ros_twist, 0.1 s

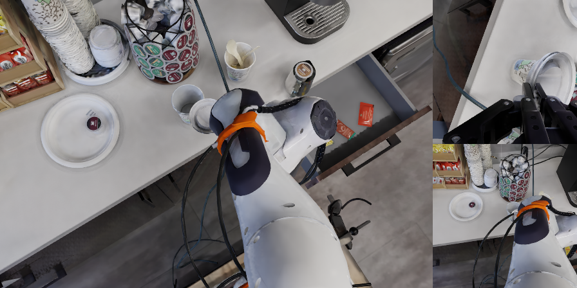R 407 -131 193, 44 31 -84, 76 36 53, 8. Camera 163 25 1086, 23 -13 -96, -49 -87 0

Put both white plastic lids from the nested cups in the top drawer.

twist: {linear: {x: -0.097, y: -0.060, z: -0.011}, angular: {x: -0.03, y: -0.01, z: -0.06}}
gripper: {position: 0.008}
